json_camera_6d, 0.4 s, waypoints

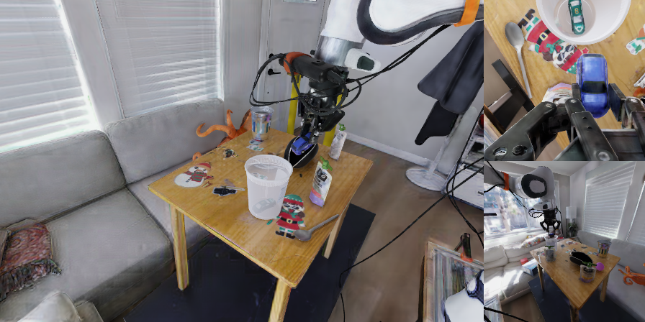R 165 -62 603, -17 86 48, -40 -51 76, 33. Camera 468, 2 -84 -53
{"arm": {"position": [0.165, -0.062, 0.603], "rotation": [-0.900, 0.061, -0.432, -0.400, -0.511, 0.761], "gripper": 0.033}}

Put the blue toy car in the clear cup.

{"arm": {"position": [0.084, -0.049, 0.567], "rotation": [-0.904, 0.197, -0.378, -0.425, -0.496, 0.757], "gripper": 0.000}}
